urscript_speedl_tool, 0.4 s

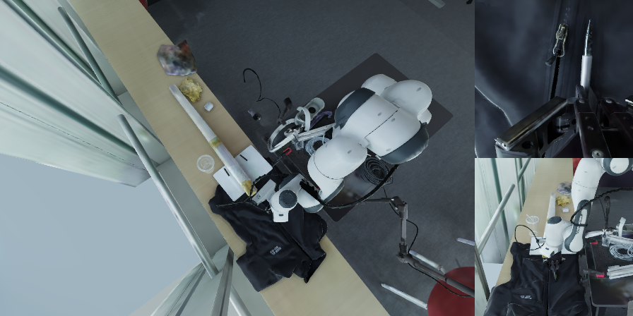R 196 1075 50, 0 100 0, 69 0 72, 9. Camera 1102, 0 96 28, 100 0 0

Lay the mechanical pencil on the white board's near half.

speedl(in_tool([-0.004, 0.024, -0.093, 0.00, 0.00, 0.00]), a=5)
rq_move(255)
